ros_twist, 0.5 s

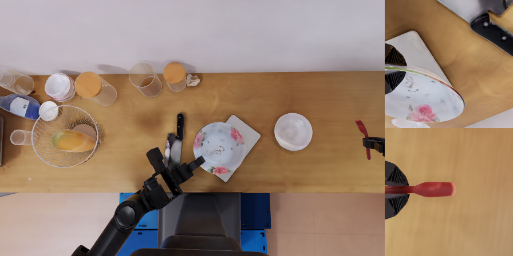R 340 -628 101, 21 5 -98, 18 -98 -1, 10. L 259 -3 83, 40 -60 -69, 38 -58 72, 5. Camera 295 7 917, 11 3 -99, 2 -100 -3

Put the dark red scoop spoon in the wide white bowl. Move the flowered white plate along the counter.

right_twist: {linear: {x: -0.003, y: 0.094, z: 0.020}, angular: {x: -0.03, y: 0.09, z: 0.00}}
right_gripper: {position: 0.000}
left_twist: {linear: {x: -0.031, y: 0.115, z: -0.010}, angular: {x: -0.01, y: -0.01, z: 0.16}}
left_gripper: {position: 0.000}
